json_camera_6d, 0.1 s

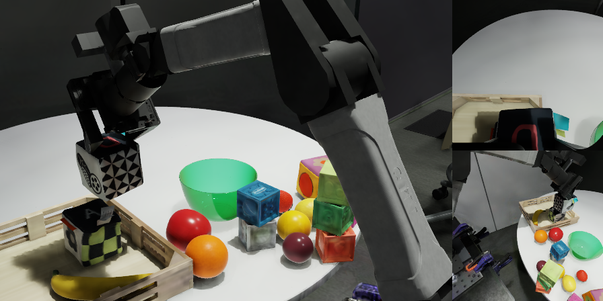R -188 -10 920, -52 32 79, 76 -25 60, 69. Camera 570, 0 -91 -41
{"arm": {"position": [-0.188, -0.010, 0.920], "rotation": [-0.388, -0.915, 0.110, 0.761, -0.251, 0.598], "gripper": 0.069}}

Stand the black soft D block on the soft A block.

{"arm": {"position": [-0.217, -0.004, 0.908], "rotation": [-0.343, -0.936, 0.081, 0.778, -0.235, 0.583], "gripper": 0.068}}
